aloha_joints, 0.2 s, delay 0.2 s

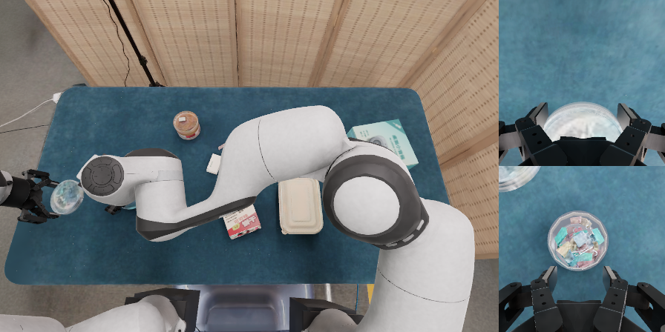R joints 3 56 65 -108 -76 134 -5, 336 348 114, 16 27 -95, 90 -43 3, 56. L joints 26 10 24 -141 -27 140 -78, 305 573 84, 9 -24 -97, 96 27 2, 80. Camera 146 3 855, 37 2 -93, 7 -100 1
[0.457, 0.181, 0.420, -2.461, -0.477, 2.439, -1.360, 0.95, 0.051, 0.975, 1.141, -1.884, -1.321, 2.342, -0.093, 0.65]

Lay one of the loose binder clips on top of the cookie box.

[0.474, 0.247, 0.420, -2.405, -0.491, 2.416, -1.329, 0.83, 0.193, 1.068, 1.146, -1.628, -1.114, 2.085, -0.332, 0.47]
